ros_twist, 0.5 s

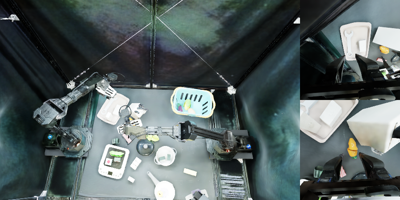R 107 121 45, 42 5 -91, 31 -95 10, 50. L 271 282 127, 0 0 -100, -48 -88 0, 32. Camera -242 4 1248, 41 0 -91, 1 -100 1

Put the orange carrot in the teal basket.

right_twist: {linear: {x: 0.007, y: 0.000, z: -0.019}, angular: {x: 0.00, y: 0.00, z: 0.01}}
right_gripper: {position: 0.049}
left_twist: {linear: {x: 0.000, y: 0.000, z: 0.000}, angular: {x: 0.00, y: 0.00, z: 0.00}}
left_gripper: {position: 0.032}
